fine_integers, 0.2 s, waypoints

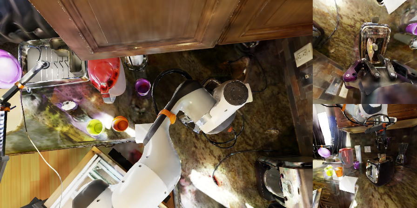R 614 -46 262, 17 1 -99, -9 100 0, 49. Camera 306 18 1211, 14 12 -98, 64 -77 0
61432,-4602,26224,-1333,29700,97,4921

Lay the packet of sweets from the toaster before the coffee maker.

61719,-4759,26238,-1366,29666,118,4979
